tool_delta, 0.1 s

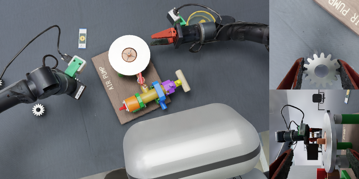R 68 914 321, -98 0 -18, 0 100 0, 67. L -194 944 181, 13 97 18, 86 -2 -52, 42. Camera 1037, 0 98 17, 100 0 0

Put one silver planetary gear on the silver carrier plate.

R500500500500500500501 L517495447503503501458
